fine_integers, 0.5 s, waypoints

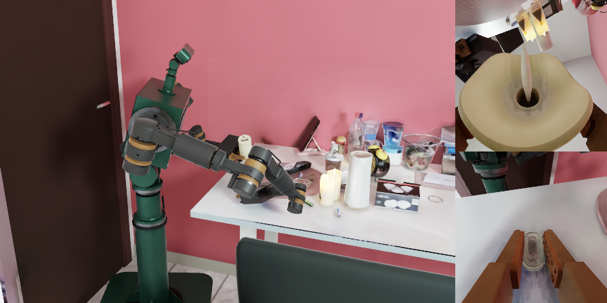R 382 -111 14, -71 59 -38, 64 77 0, 15. L 404 96 109, 72 -68 9, 59 68 44, 52. Base. Camera 378 -1812 812, -3 94 -34, 100 3 0
38183,-11113,1442,-6730,-18688,-4516,1455,40353,9579,10881,8512,12187,-2394,5170,0,0,0

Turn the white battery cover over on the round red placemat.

38176,-11113,1443,-6712,-18686,-4523,0,40337,9312,10704,8561,12196,-2427,1109,0,1,-2
